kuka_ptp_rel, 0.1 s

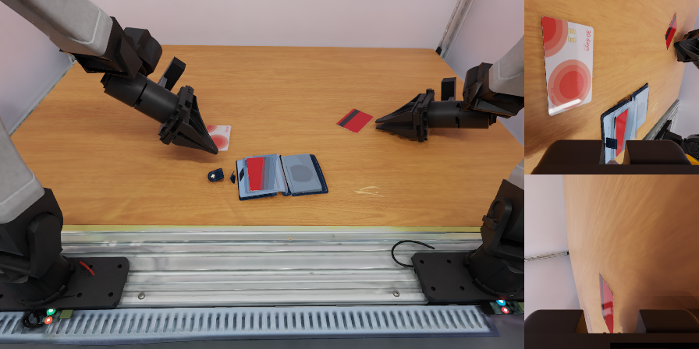R joints -20 119 48 13 -63 38, 359 -260 17, 53 76 -38, -26 -28 -92, 12. L joints -14 99 47 -20 49 -25, 231 102 55, 1 -78 -62, 4 -62 78, 0. Camera -196 31 425, 70 -3 -71, -3 -100 2

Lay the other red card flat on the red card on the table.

R: PTP_REL {A1 -0.03, A2 0.09, A3 0.06, A4 -0.24, A5 -0.06, A6 -0.18}
R: GRIP(12.3)
